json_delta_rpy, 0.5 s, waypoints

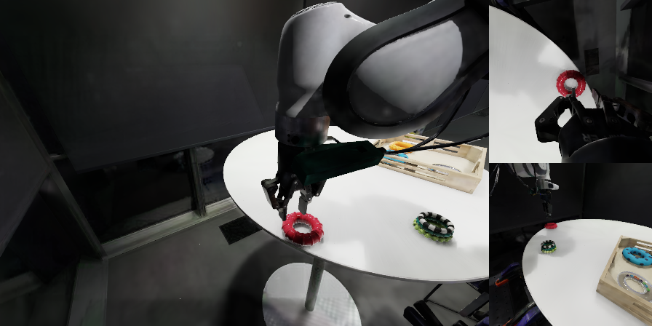R 514 316 76, -1 0 -100, 18 98 0, 46. Camera 282 555 372, 77 -42 -47, -50 -87 -4

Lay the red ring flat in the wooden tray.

{"arm": {"position": {"x": 3.3, "y": 2.4, "z": -58.7}, "rotation": {"roll": 0.3, "pitch": -0.5, "yaw": 0.2}, "grip": 0.51}}
